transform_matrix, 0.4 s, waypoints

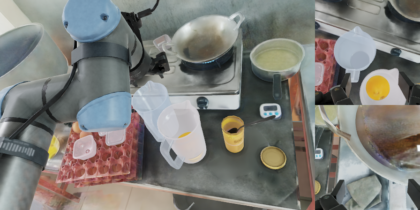R 377 -362 418, 47 0 -88, 2 -100 2, 88. L 381 260 382, 45 17 -88, 36 -93 0, 69. Camera -2 0 778, 55 39 -74, 23 -92 -31
right matrix: 0.881 0.022 0.473 0.377 0.027 -1.000 -0.004 -0.362 0.473 0.016 -0.881 0.418; gripper: 0.088
left matrix: 0.819 0.362 0.446 0.381 0.319 -0.932 0.171 0.260 0.477 0.003 -0.879 0.382; gripper: 0.069

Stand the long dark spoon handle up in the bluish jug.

left matrix: 0.605 0.731 0.315 0.383 0.654 -0.682 0.327 0.119 0.454 0.008 -0.891 0.329; gripper: 0.052
